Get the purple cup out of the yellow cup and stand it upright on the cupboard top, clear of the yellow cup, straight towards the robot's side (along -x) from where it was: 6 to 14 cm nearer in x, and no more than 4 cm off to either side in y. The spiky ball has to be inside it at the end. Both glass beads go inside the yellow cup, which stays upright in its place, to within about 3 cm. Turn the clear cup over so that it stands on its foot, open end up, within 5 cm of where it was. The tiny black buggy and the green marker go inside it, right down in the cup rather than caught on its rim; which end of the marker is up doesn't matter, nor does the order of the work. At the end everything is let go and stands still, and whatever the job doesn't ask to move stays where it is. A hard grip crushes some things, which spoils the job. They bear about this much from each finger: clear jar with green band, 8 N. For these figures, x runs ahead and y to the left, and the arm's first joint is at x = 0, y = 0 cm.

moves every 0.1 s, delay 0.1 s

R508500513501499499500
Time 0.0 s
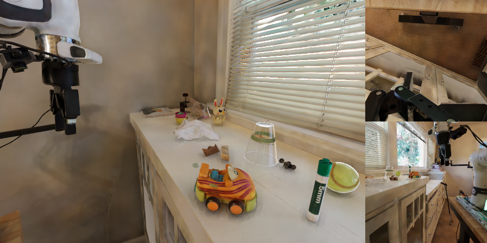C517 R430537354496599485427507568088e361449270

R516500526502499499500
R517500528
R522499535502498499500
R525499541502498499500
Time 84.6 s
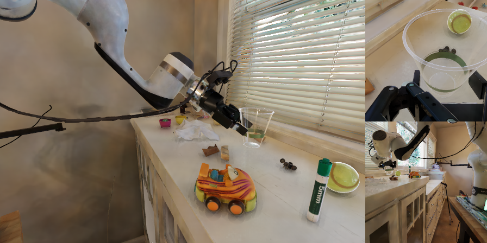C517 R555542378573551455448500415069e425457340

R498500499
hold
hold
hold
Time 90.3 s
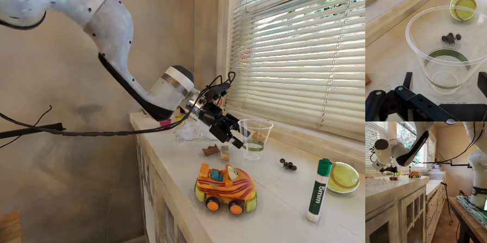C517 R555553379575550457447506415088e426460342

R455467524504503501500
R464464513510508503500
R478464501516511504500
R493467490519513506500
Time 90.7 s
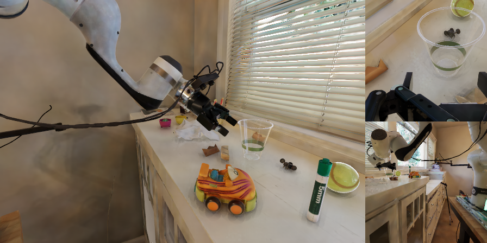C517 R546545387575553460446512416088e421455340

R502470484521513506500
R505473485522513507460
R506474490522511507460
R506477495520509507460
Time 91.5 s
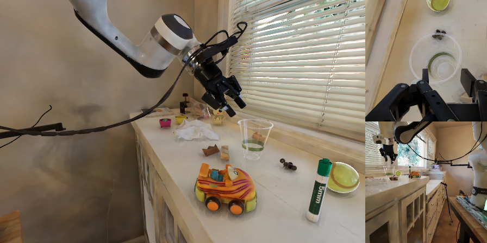C517 R547528380561573469425541448044e418448327

R503503507532537486500
R503503506534540484500
R503503505538546482500
R503504505542551480500
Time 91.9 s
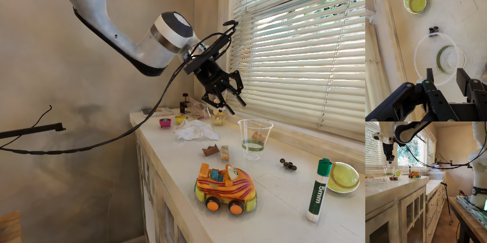C517 R547527381561573470423564500038e418448327

R502505505533540485500
R507505500524528493500
R512506494517519501500
R519505487517518505500
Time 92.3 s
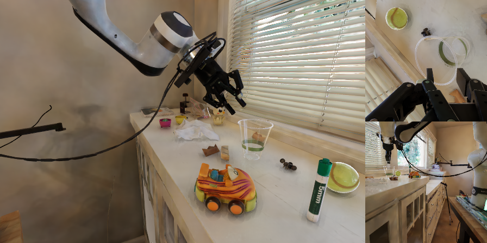C517 R546528380559575470442565548038e418448327

R526503483517518507500
R531502482518518508500
R533503483517518509500
R534504484517517510500
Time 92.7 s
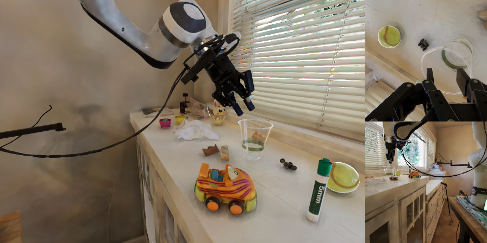C517 R551528373549584475450550570038e420448326

R533505485516517511500
R531505486516517512500
R529506487516516512500
R529506488516516512500
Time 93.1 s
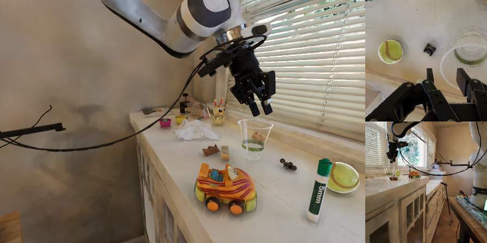C517 R560528365536592485464528589038e427451325

R528507488517516513500
R528509489517516513500
R527511490517515513500
R525516492516515514500
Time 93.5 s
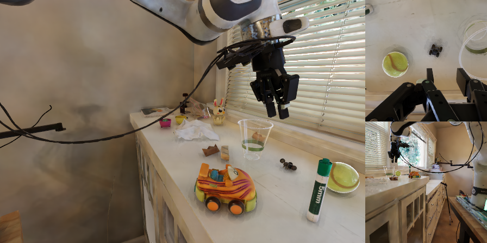C517 R566528358525597497480508598038e435456324

R523519495516515515500
R518517501511511512500
R515519505509510511500
R511520509508509510500
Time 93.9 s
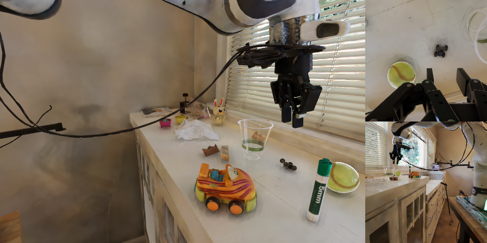C517 R571531353516599506493495600038e442461322

R509520510508508510500
R508518508507507509500
R507514507506505508500
R506513507505504507500
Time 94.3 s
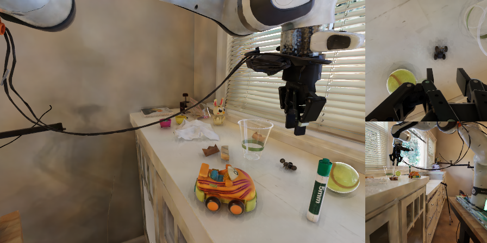C517 R572536353510599510503489599038e447465322

R504512507505504507500
R504513507506504507500
R504514507506504508500
R503513507506503507500
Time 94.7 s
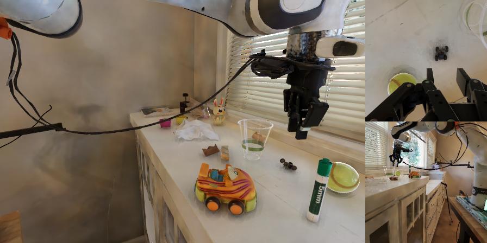C517 R573538352507599513510486599038e450468322

R503510507504502506500
R502508508503500504500
R501506509503499504500
R500505510503499504500
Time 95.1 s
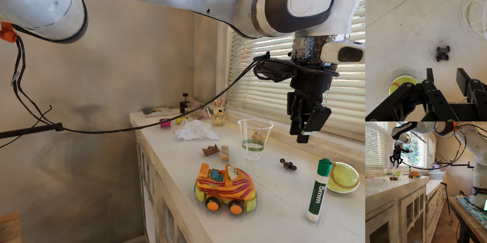C517 R574539352505599515512485598038e452471321

R500505509503499504500
R502504506502499502500
R504501504
R503497503
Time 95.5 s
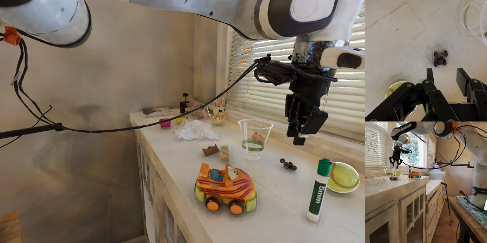C517 R574542354502599516513483598038e453472321

R501495502
R500495501
R499497500
hold
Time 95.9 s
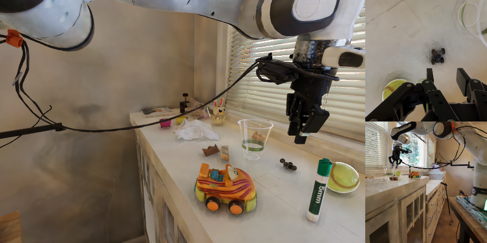C517 R574541354502599517512483598038e454474321

hold
R498501499
R498501499
R498501499
R498501499
R498501499
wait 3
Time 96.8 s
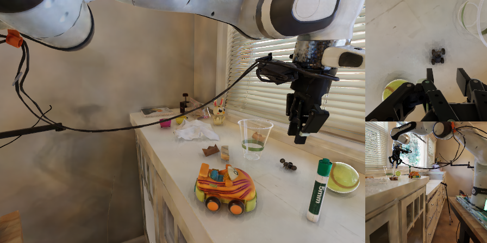C517 R574541354502599517512483598038e454474321

hold
hold
R500498500
hold
hold
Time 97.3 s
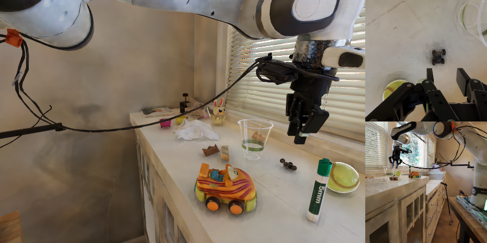C517 R574541354502599517512483598038e454473321

hold
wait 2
R501514504500499500500
R501527507500498500500
R502526506
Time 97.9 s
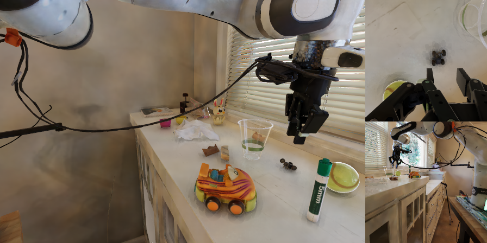C517 R573542354501599517511483598038e454473321

R503530507
R505529506500498499500
R506528506
R506525506
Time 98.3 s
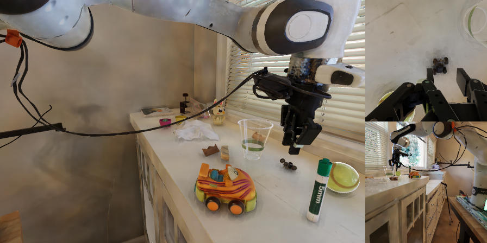C517 R573549356500599517510483598038e454474322

R506522505
R506518505
R507515504
R507514504
